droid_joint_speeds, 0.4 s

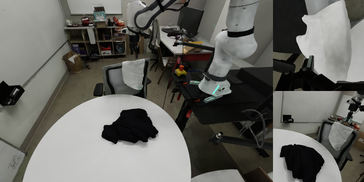R joints -7 16 -17 -114 5 129 -42, 550 -237 322, -1 0 -100, -28 96 0, 88. Camera 641 609 694, -10 -76 -65, -99 12 1

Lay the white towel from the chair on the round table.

[-0.02, 0.11, 0.02, -0.05, 0.04, 0.15, -0.02, 0.00]
